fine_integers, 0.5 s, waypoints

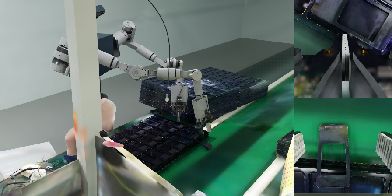R 689 -164 76, 23 -7 -97, -24 -97 1, 78. L 489 34 53, 7 -31 -95, -98 -19 -1, 0. Camera 936 -1739 849, -32 88 -34, 94 34 0
68850,-16394,7609,30523,-3767,3731,7834,48929,3389,5258,22454,-18622,3750,0

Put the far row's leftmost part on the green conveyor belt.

68708,-15816,7525,30536,-3591,3590,8040,48928,3388,5259,22451,-18638,3733,0
